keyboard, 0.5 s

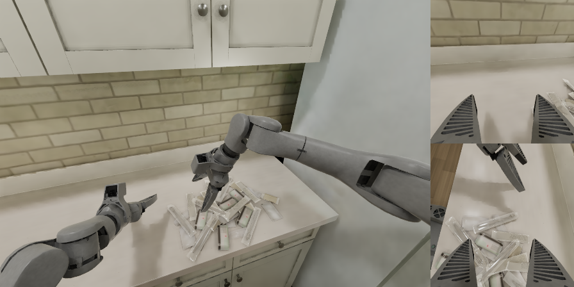R -65 502 473, -45 89 11, -32 -28 91, 119. L -303 530 475, -9 55 83, 99 -4 14, 119. Base. Camera 651, 0 51 86, 100 1 0

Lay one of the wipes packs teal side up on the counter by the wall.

R> a9 f44 s62 i14 q35 l16
